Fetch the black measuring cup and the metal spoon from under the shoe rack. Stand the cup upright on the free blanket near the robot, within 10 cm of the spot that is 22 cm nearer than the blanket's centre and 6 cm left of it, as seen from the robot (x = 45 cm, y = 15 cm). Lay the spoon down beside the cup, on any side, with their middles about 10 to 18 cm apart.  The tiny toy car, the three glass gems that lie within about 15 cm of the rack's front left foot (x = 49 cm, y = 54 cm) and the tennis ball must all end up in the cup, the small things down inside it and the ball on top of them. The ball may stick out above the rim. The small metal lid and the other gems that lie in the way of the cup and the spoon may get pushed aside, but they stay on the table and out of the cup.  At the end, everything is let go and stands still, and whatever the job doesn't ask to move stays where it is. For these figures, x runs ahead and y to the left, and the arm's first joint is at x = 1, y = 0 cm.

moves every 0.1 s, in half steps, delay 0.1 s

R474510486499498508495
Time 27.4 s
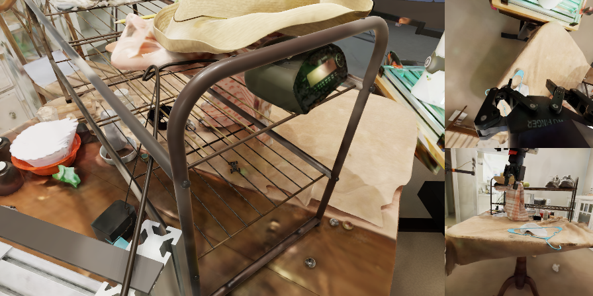C541 R583559504511598482505481402084e682457472

R449522475496496518495
R439526470495494522500
R428534464495492526495
R422536464494490527494
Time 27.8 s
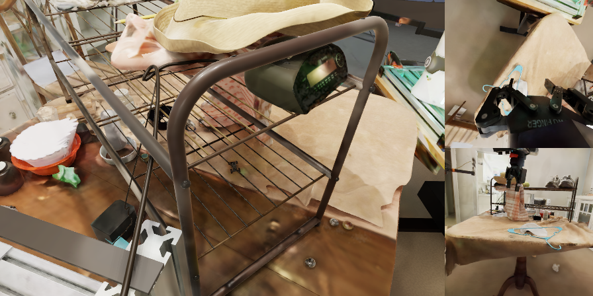C541 R578561501504598481507480402079e681457472

R414536460494490529500
R435528471495492522500
R435528471497492524494
R427530470496492528494
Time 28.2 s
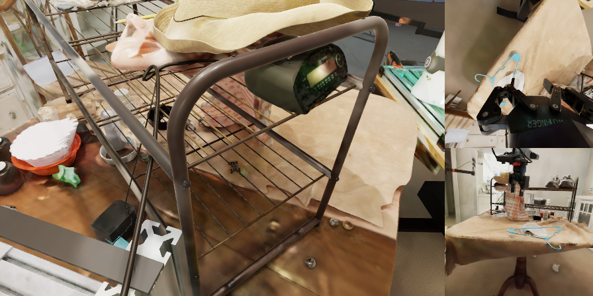C541 R567566496493597478513479403072e677458472

R418532463496490532500
R437528472497492524500
R435530471497492524495
R429530472497490526495
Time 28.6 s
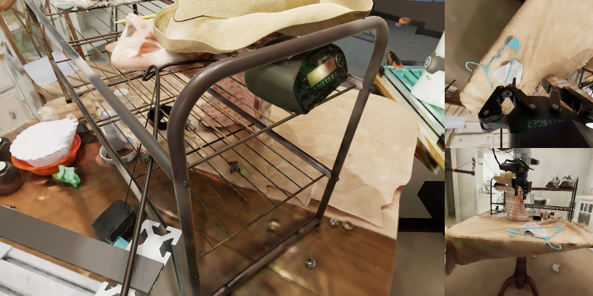C541 R557570490481595475519479404067e672458472

R418532467496490532500
R437528476499492524500
R433530475499492524494
R425530474498490528494
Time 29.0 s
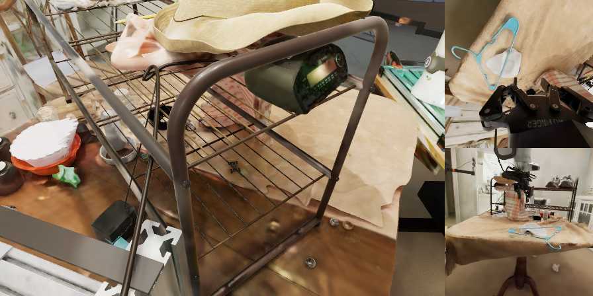C541 R548574485471591471525478406061e666459471

R411530468498490532500
R428524480499492524500
R422528480501492524494
R414528477500492528494
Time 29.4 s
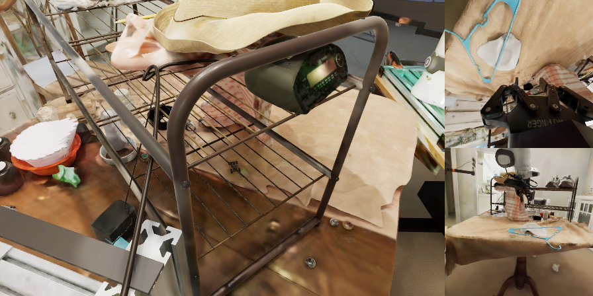C541 R539578480460586467531479407055e659461469

R403530471498490532500
R422524480501492524500
R418528483501492524494
R412528482500494528494
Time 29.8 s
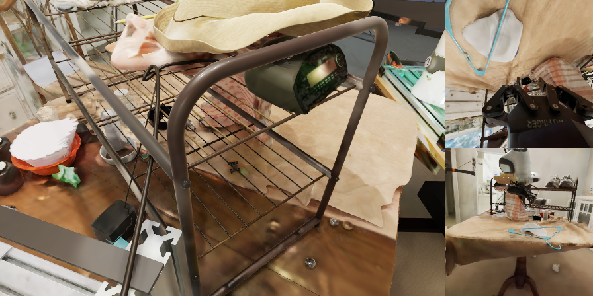C541 R530582474451579463538481409049e651464468

R402530477498492534500
R421526488501494526500
R417528485501494524494
R412528480500492528494
